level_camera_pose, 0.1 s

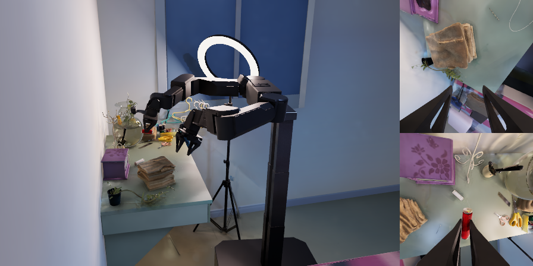R -272 624 1757, -32 94 10, -11 -14 98, 15. L -75 641 1514, -39 90 -18, 81 43 39, 57. Base. Camera 807, 0 34 94, 100 0 0
R432656689468594510489486598015 L481660629461590482581543539057 B500500500

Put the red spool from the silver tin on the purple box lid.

R432656689468594510489486598007 L481660629461590482581543539058 B509496510
